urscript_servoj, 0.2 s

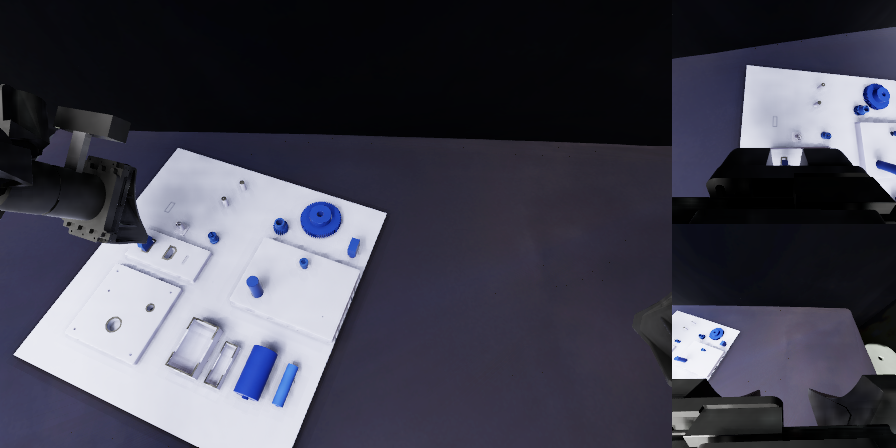R joints 1 72 72 -43 0 0, 332 -245 233, 74 2 -68, 2 -100 0, 73. L joints 13 133 111 -46 22 25, 499 320 42, 42 -29 -86, -32 -94 16, 7. Camera 225 9 538, 53 5 -85, 5 -100 -3
servoj([0.0179, 1.2568, 1.2581, -0.7458, -0.0013, -0.0060]) # right
rq_move(2) # right
servoj([0.2292, 2.3202, 1.9404, -0.8087, 0.3884, 0.4407]) # left
rq_move(232) # left

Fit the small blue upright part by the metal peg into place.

servoj([0.2356, 2.3534, 1.9692, -0.8014, 0.3763, 0.4509]) # left
rq_move(255) # left
